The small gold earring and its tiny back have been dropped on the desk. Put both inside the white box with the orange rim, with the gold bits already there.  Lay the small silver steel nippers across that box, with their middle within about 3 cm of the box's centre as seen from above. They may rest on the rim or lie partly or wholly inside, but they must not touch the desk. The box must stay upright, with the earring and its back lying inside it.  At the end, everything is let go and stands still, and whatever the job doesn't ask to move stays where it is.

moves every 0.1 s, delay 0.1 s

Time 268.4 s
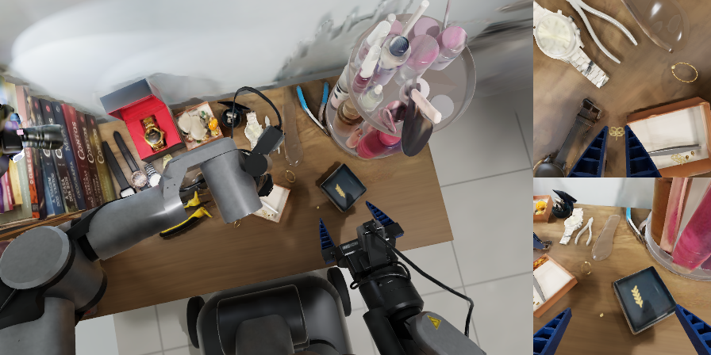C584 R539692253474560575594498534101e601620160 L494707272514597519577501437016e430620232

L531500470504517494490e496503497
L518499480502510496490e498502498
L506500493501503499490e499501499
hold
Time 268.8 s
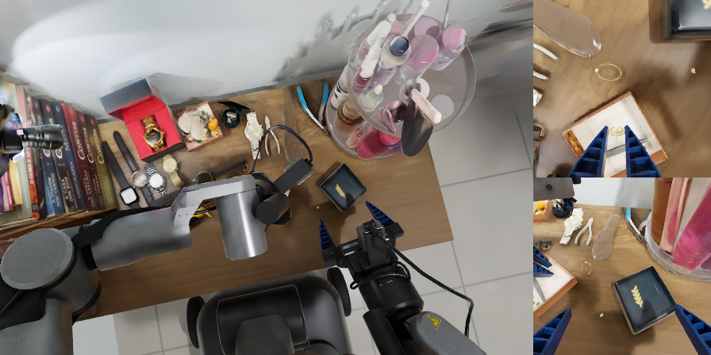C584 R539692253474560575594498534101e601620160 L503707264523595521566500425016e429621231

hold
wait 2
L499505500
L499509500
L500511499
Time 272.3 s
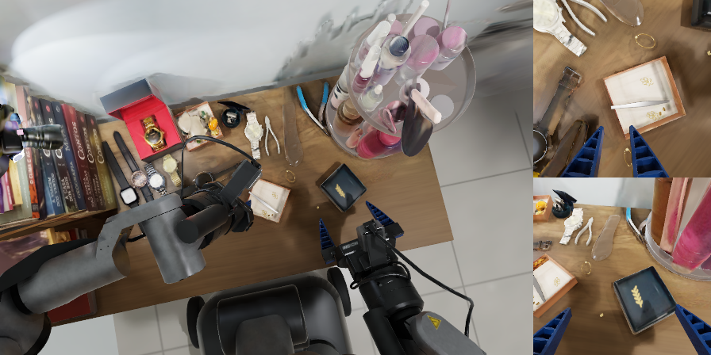C584 R539692253474560575594498534101e601620160 L479699260533589531580490441025e401626208

L436487481506489500500e459492437
L442485479506492502500e467485443
L452486478505495504500e475482453
L465487483504497504500e484484466
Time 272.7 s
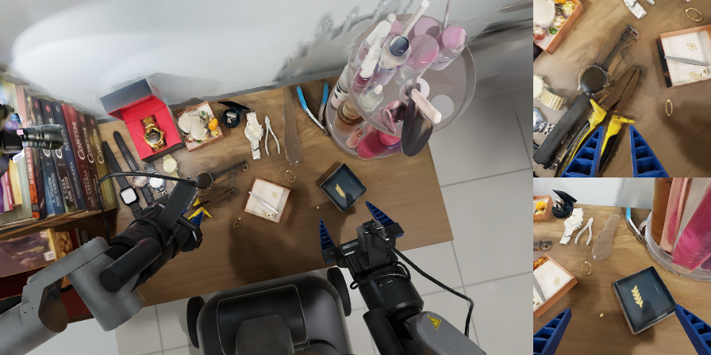C584 R539692253474560575594498534101e601620160 L455693252526587542587497451025e387622187

L481492489502498503500e491490480
L493497496e497496493
L499499498
hold
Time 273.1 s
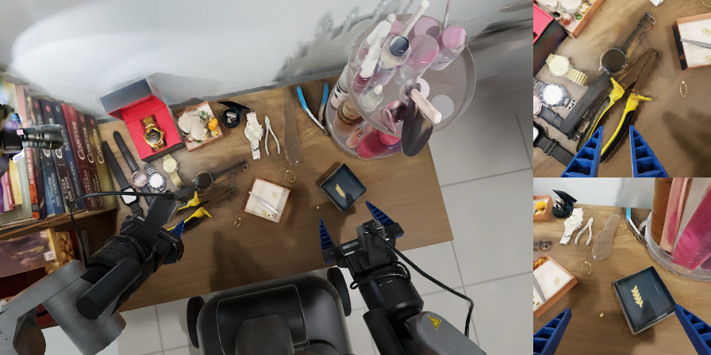C584 R539692253474560575594498534101e601620160 L450691250523587544588500452025e383619180

hold
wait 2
R498501501499500501500e501502504
R491505503496500502500e504508516
R484510506493499502500e508514532
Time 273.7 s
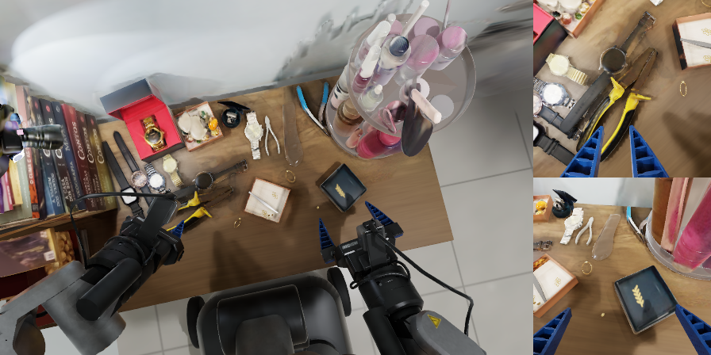C584 R539693253474563573594501533101e602622164 L450691249523587544588500452025e383619180

R478514506490497501500e509517545
R478517503488495498500e509516554
R483518499487493495500e507512558
R491516496487492492500e506506557
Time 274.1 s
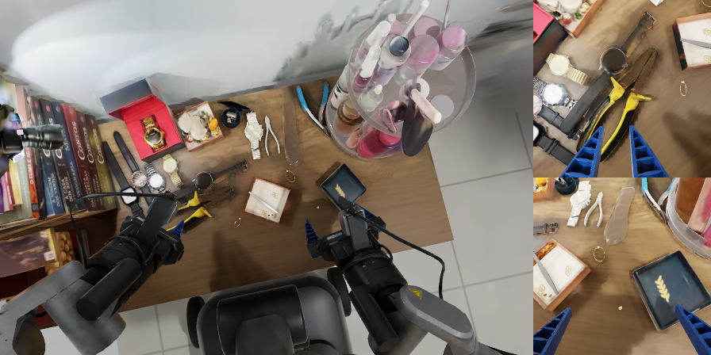C584 R532700253472574561593506536101e605627179 L450691249523587544588500452025e383619180

R499513496488493490500e503501552
R504509497491494491500e501498541
R504504500496495494500e501497525
R503501501499498497500e500498510
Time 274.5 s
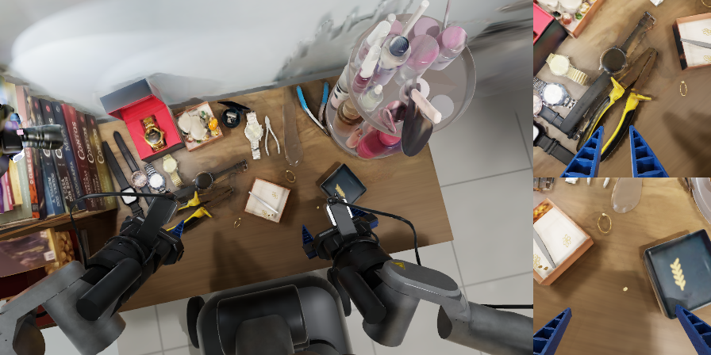C584 R532706250477586545590502543101e607628197 L450691249523587544588500453025e383619180

hold
hold
hold
hold
R499502501500500500483
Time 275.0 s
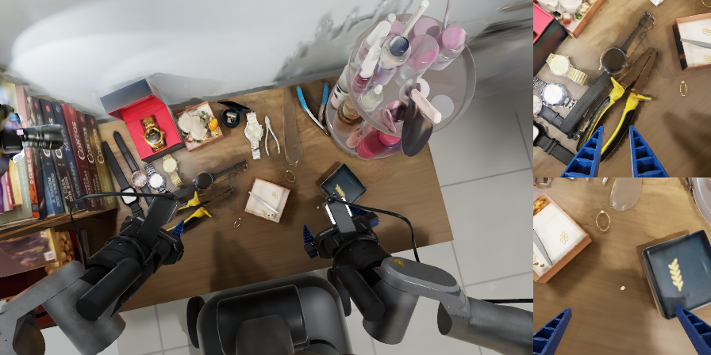C584 R532706250478587545590500544101e607627199 L450691249523587544588500453025e383619180

R499504502500500500483
R498506503500500500473
R497506503500499500481
R497505503500499500473
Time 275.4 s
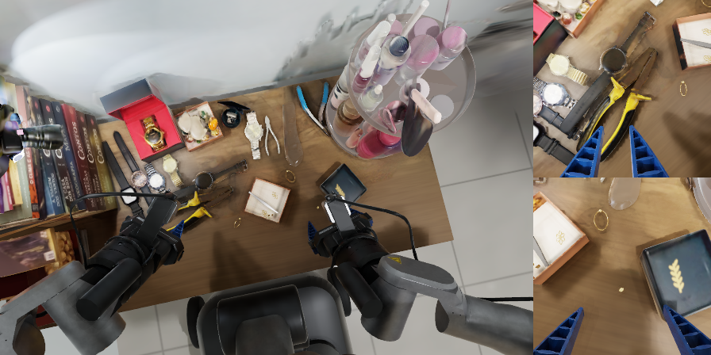C584 R532708251478587545590500545069e606628200 L450691249523587544588500453025e383619180

R497505503500500500481
R497505503500500501473
R497505503500500501481
R498505503500500500473
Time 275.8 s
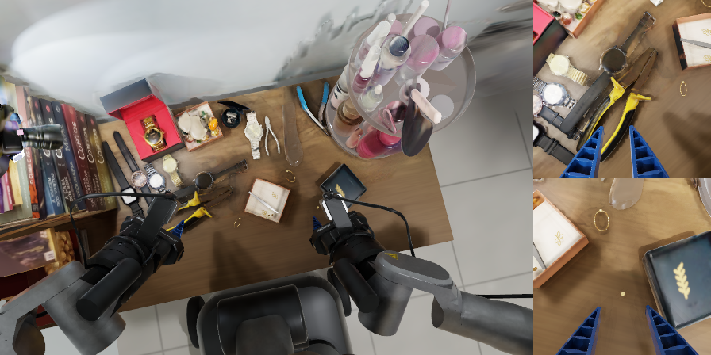C584 R532710252478587545590500544035e605630200 L450691249523587544588500453025e383619180

R497505503500500500481
R496508504500500500490
R496511505
R496510505
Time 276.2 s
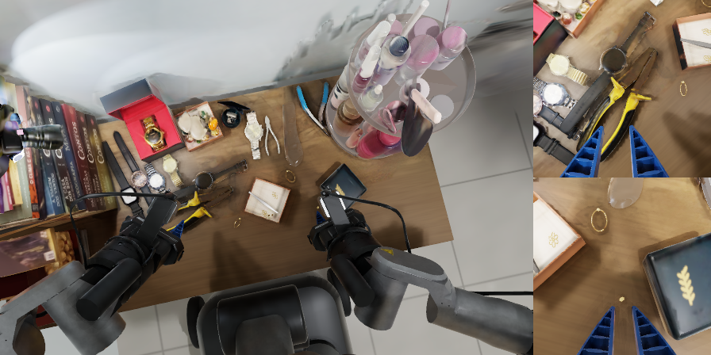C584 R531713254478587545590500544017e603631201 L450691249523587544588500453025e383619180

R497508505
R496508505
R497506503
R497504502
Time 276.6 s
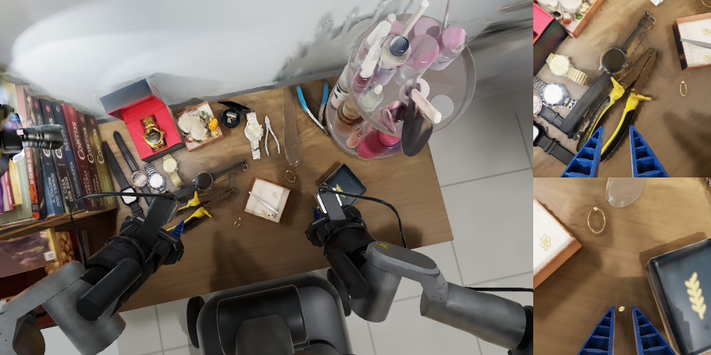C584 R530716256478587545590500544017e602633202 L450691249523587544588500453025e383619180

R498502501500499501484
R498500500500499501484
R501501500500500500495
R501501500500500500495
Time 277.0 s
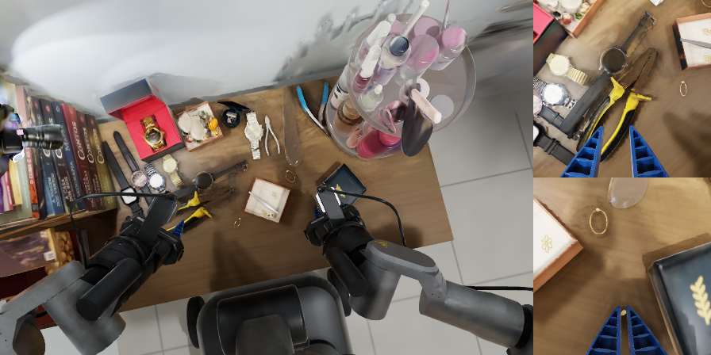C584 R529716256477587544589501545006e602633202 L450691249523587544588500453025e383619180

R500500500500500500495
R500496499
R501493499
R500488500
R500486501
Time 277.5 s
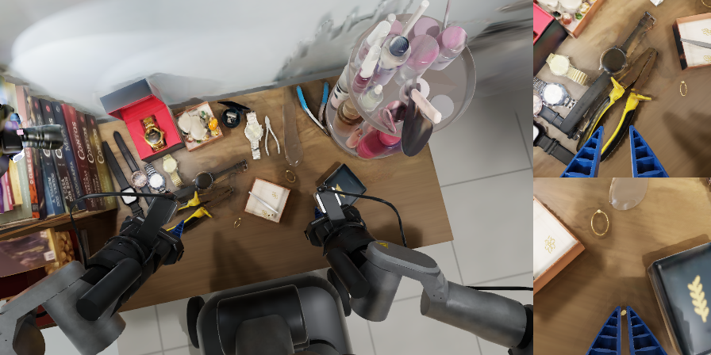C584 R529715256477587544589501545006e602633202 L450691249523587544588500453025e383619180

R500488501
R500487502
R500486502
R499488502
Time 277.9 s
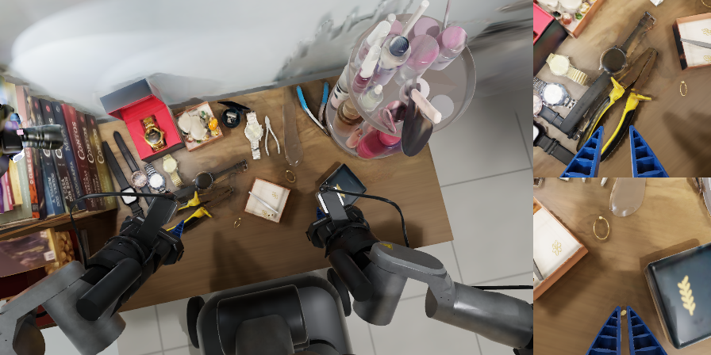C584 R530710255478587544590501545006e604631203 L450691249523587544588500453025e383619180

R499488502
R499485502
R499487503
R499494502
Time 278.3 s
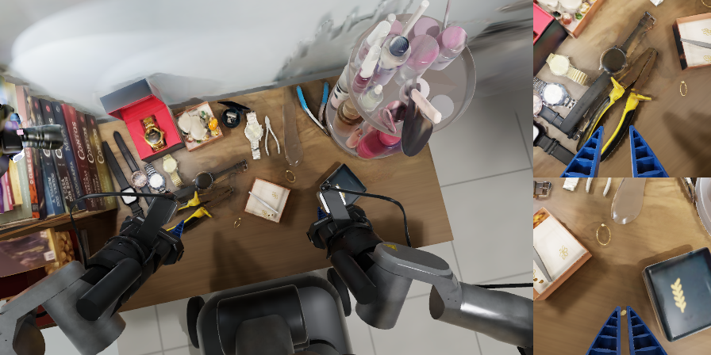C584 R529705255477587544589501545006e604630204 L450691249523587544588500453025e383619180

R500498501
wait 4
R492501505501499500495e494506504
R472507513500494500495e479519516
R445511520500488500495e462530529
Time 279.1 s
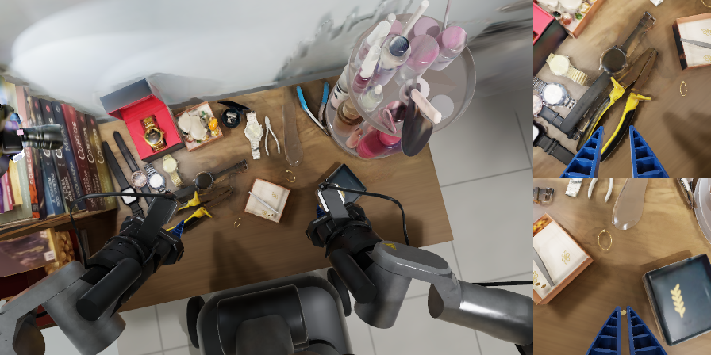C584 R527705257477587544589500547006e602631206 L450691249523587544588500453025e383619180

R427507524501484501495e450531538
R425501519501483501495e449523538
R447497513501488501495e463512527
R476498505500494500495e483504512
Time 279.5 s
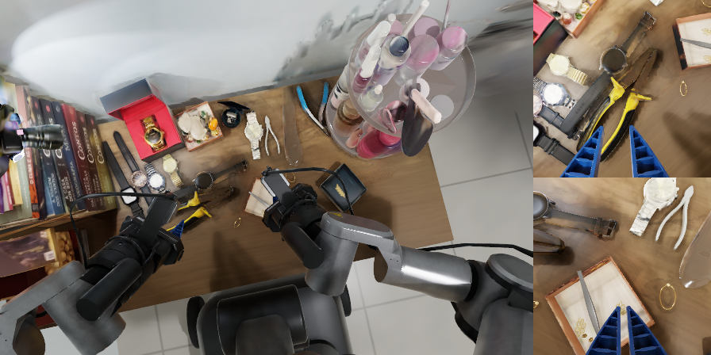C584 R502708264468587538577500564006e586641218 L450691249523587544588500453025e383619180

R494500501
hold
hold
hold
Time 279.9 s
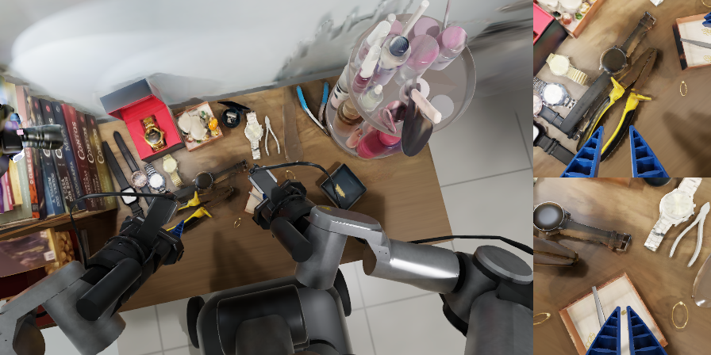C584 R498707265467587537575500566006e582642221 L450691249523587544588500453025e383619180

R499505500
R500509500
R500511499
R500509498
R500508498
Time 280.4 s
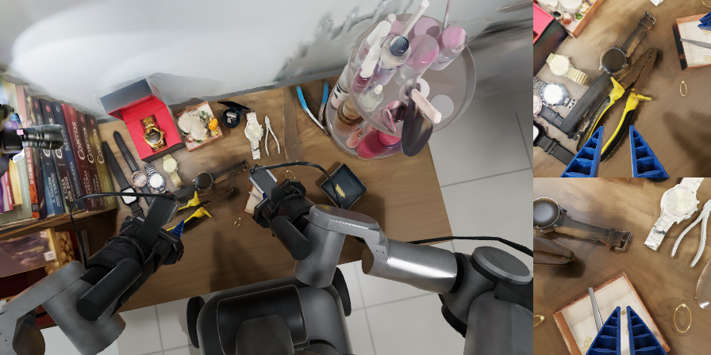C584 R498710266467587537575500566006e582642220 L450691249523587544588500453025e383619180

R499508498
R500506498
R500504498
R499504499
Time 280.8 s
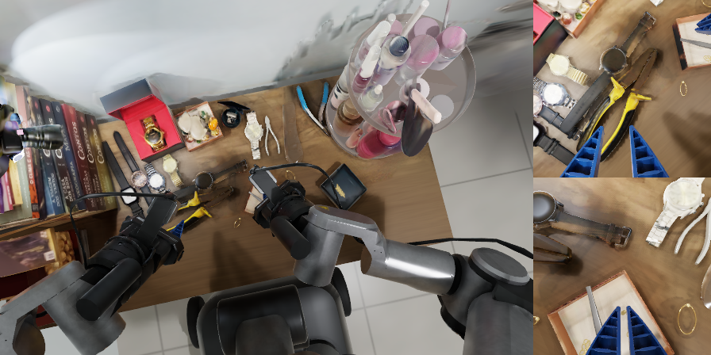C584 R498713266467587537575500566006e582643220 L450691249523587544588500453025e383619180

R500503498500500500514
R499501498500500501509
R499501498500500501505
hold
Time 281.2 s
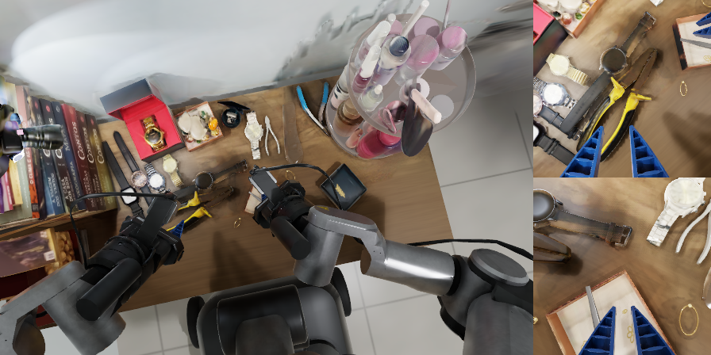C584 R498713266467587538575500566015e582643219 L450691249523587544588500453025e383619180

hold
hold
R500496499
R500492500
R501488501500500500524
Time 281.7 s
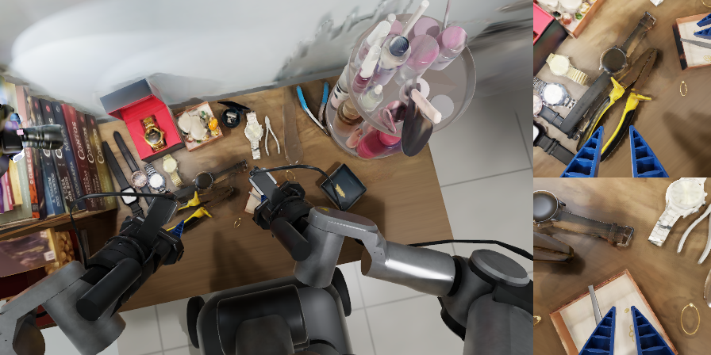C584 R498713265466587537575500566015e582643219 L450691249523587544588500453025e383619180

R500485502500500500524
R500485503501500500514
R500491503
R501497503
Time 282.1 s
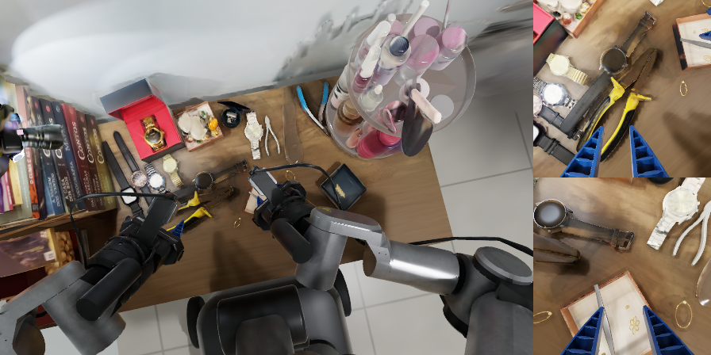C584 R498708265466587537575500567038e583642220 L450691249523587544588500453025e383619180

R501499503
R501499502
R500499502
R500499502
R500499502
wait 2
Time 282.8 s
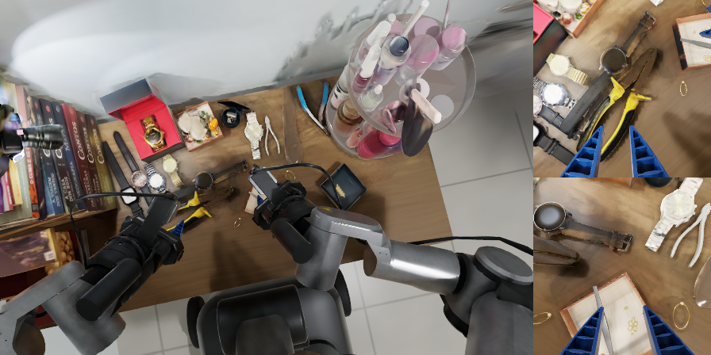C584 R498707265466586538575500567038e582642221 L450691249523587544588500453025e383619180

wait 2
R500499512501505500500e493503501
R500496540503516500500e477511502
R502493562503528500500e459517503
R506494563500534501500e450517502
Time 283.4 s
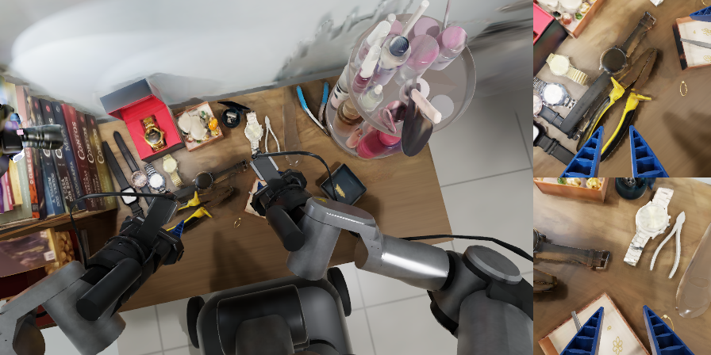C584 R499707276474586545585498553038e577644221 L450691249523587544588500453025e383619180

R507498546497531502500e453513501
R505502523497521502500e468507499
R501502507498509501500e486503499
hold
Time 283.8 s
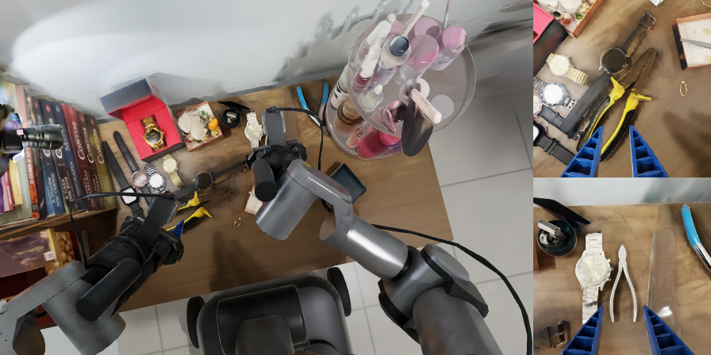C584 R502706292491587549598500518038e561649221 L450691249523587544588500453025e383619180

hold
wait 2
R499505502
R499510504
R499512505
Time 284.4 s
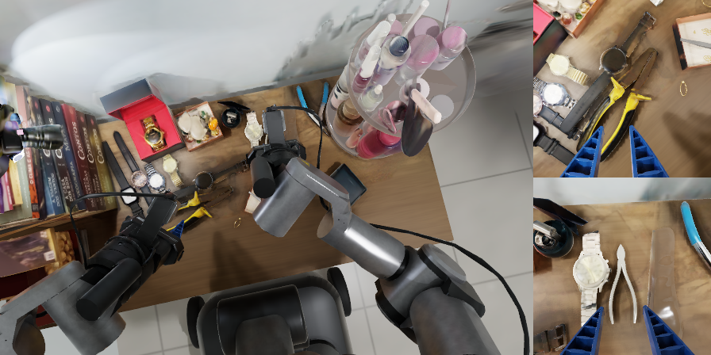C584 R502708293491587549598500518038e560649222 L450691249523587544588500453025e383619180

R499512505
R498512505
R498513505
R498511505e501496507
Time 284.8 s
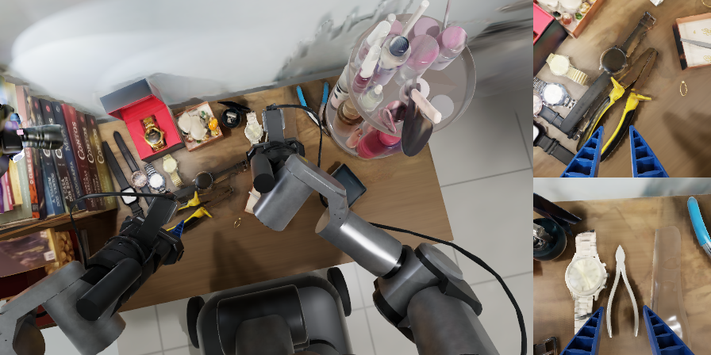C584 R502713295491587549598500518038e559649222 L450691249523587544588500453025e383619180

R499509504e502496508
R500505505
R500504502
R499501501501499500462
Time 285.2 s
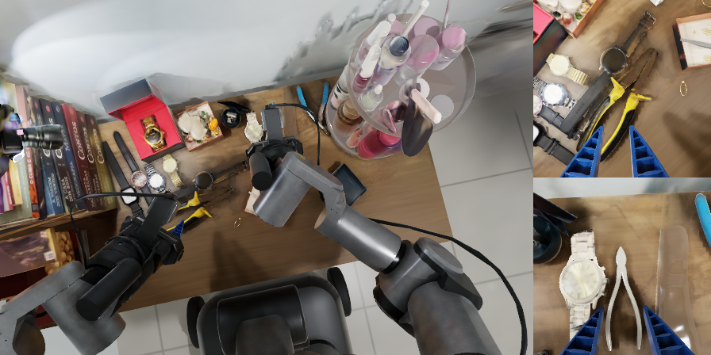C584 R501716297491587549598500518038e559648224 L450691249523587544588500453025e383619180

R499500500501499500462
R500500500500500500476
R500501500500500500477
R500501500500500500477
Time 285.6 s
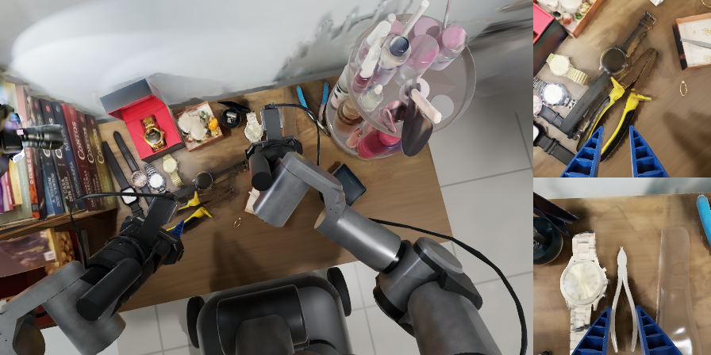C584 R501716297491587549598500518024e559648224 L450691249523587544588500453025e383619180

R500496500
R501492500
R500488500
R500485501
R500486502e505495508
